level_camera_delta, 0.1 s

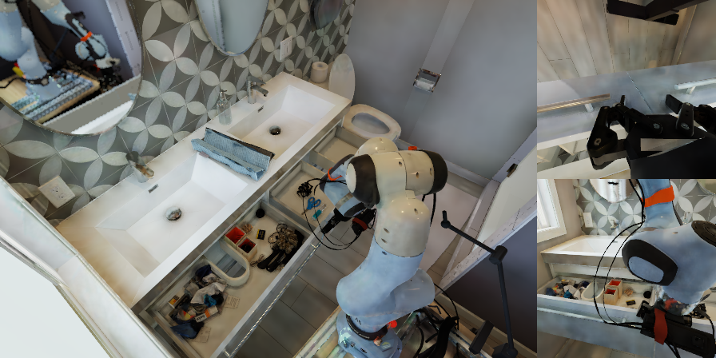R 263 1155 699, -33 94 3, -65 -20 -73, 84. Camera 1043, 0 76 65, 100 0 0

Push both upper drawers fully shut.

R476496515500500500499
